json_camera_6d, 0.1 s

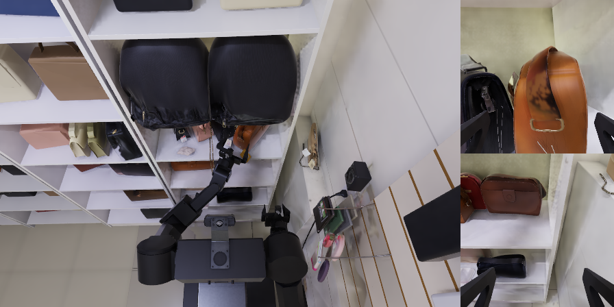R 210 257 1276, -1 -63 77, 100 -3 -1, 84. L 34 -54 1192, 43 -86 27, 90 41 -12, 99. Camera 1446, -2 -51 -86
{"right": {"position": [0.210, 0.257, 1.276], "rotation": [-0.032, -0.774, -0.633, 0.999, -0.033, -0.011], "gripper": 0.084}, "left": {"position": [0.034, -0.054, 1.192], "rotation": [0.004, -0.292, -0.956, 0.905, 0.409, -0.121], "gripper": 0.099}}

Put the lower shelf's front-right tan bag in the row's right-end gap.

{"right": {"position": [0.210, 0.257, 1.276], "rotation": [-0.032, -0.773, -0.634, 0.999, -0.033, -0.010], "gripper": 0.085}, "left": {"position": [0.021, -0.035, 1.167], "rotation": [0.011, -0.367, -0.930, 0.884, 0.438, -0.163], "gripper": 0.100}}
